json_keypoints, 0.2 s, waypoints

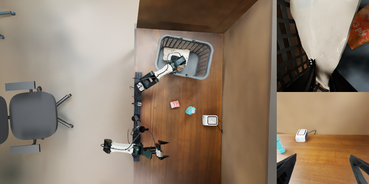R 248 -247 185, 100 7 -6, 7 -100 -3, 104. L 301 517 109, 19 45 -87, -15 -86 -48, 25. Camera -56 186 2009, 3 2 -100, 100 3 3
{"right": {"points": [128.8, -255.0, 192.3, 244.0, -184.7, 186.8, 252.6, -308.4, 183.4]}, "left": {"points": [278.3, 462.0, 213.4, 297.3, 497.1, 98.1, 304.2, 535.9, 119.8]}}

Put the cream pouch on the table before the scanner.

{"right": {"points": [128.8, -255.0, 192.5, 244.0, -184.6, 187.1, 252.6, -308.3, 183.6]}, "left": {"points": [276.9, 470.4, 234.1, 301.5, 510.0, 121.3, 306.8, 547.3, 144.2]}}
